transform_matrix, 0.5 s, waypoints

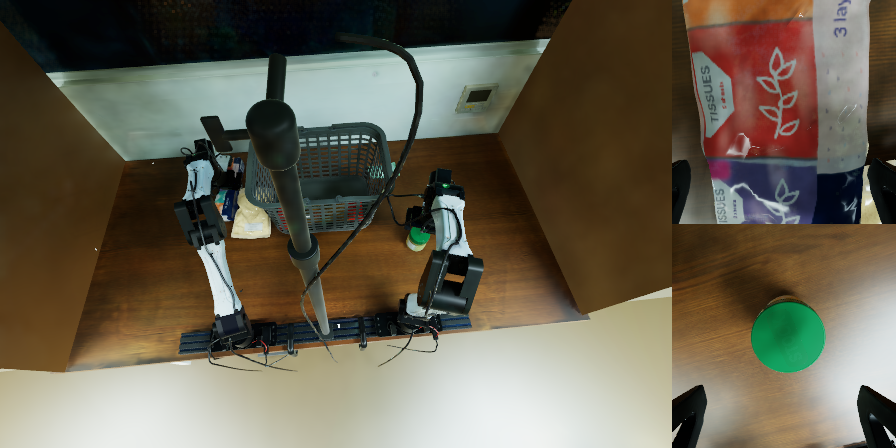R 260 -329 148, 14 -4 -99, -30 -95 -1, 94. L 562 346 43, 32 -4 -95, -10 -99 1, 104. Camera -164 -29 1014, 47 -3 -88, -8 -100 -1
right matrix: 0.944 -0.297 0.144 0.260 -0.295 -0.955 -0.037 -0.329 0.148 -0.008 -0.989 0.148; gripper: 0.094
left matrix: 0.942 -0.100 0.319 0.562 -0.092 -0.995 -0.040 0.346 0.322 0.008 -0.947 0.043; gripper: 0.104

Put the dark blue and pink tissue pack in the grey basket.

right matrix: 0.953 -0.293 0.080 0.256 -0.292 -0.956 -0.016 -0.332 0.082 -0.009 -0.997 0.072; gripper: 0.105
left matrix: 0.942 -0.100 0.320 0.562 -0.092 -0.995 -0.042 0.345 0.323 0.010 -0.946 0.042; gripper: 0.050
